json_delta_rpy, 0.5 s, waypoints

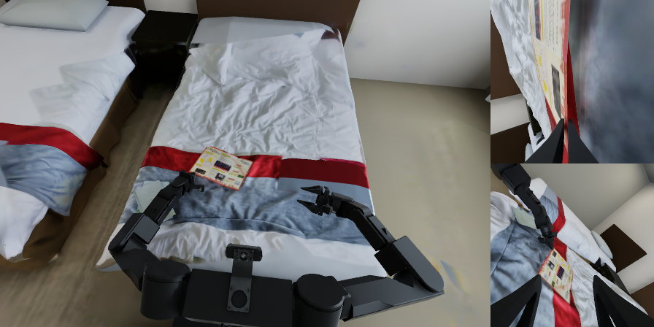R 394 -200 260, 20 98 1, 67 -14 73, 49. L 591 297 17, 85 -25 -47, -45 13 -88, 4. Camera -101 -2 1152, 57 3 -82, 9 -100 3

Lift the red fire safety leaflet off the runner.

{"right": {"position": {"x": 0.0, "y": 0.0, "z": -0.4}, "rotation": {"roll": 0.1, "pitch": 0.1, "yaw": 0.0}, "grip": 0.50}, "left": {"position": {"x": 0.2, "y": -2.0, "z": 48.0}, "rotation": {"roll": -3.1, "pitch": -9.4, "yaw": 0.1}, "grip": 0.00}}
